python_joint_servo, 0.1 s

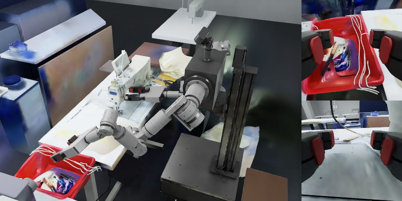R joints -110 103 54 -108 -75 29 58, 590 -104 185, 98 8 -17, 7 -100 -7, 106. L joints -130 -66 57 -102 -33 109 27, 612 661 264, 74 -13 -66, -18 -98 0, 106. Camera -253 1516 1363, 31 -77 -56, -93 -37 0
right.servo_j([-1.919, 1.792, 0.949, -1.892, -1.317, 0.505, 1.009])
right.gripper.move(0.106)
left.servo_j([-2.268, -1.146, 0.991, -1.776, -0.576, 1.905, 0.470])
left.gripper.move(0.106)

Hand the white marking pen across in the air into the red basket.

right.servo_j([-1.917, 1.795, 0.950, -1.887, -1.305, 0.509, 0.999])
